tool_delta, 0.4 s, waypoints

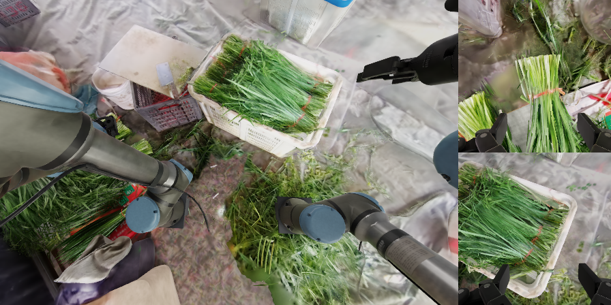R 372 313 286, 0 86 50, 100 2 -5, 87. L -608 739 280, 0 100 0, 38 0 -92, 87. Camera 942, -1 96 28, 100 2 0

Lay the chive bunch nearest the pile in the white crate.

R500500500500500500501 L415528512500500483499
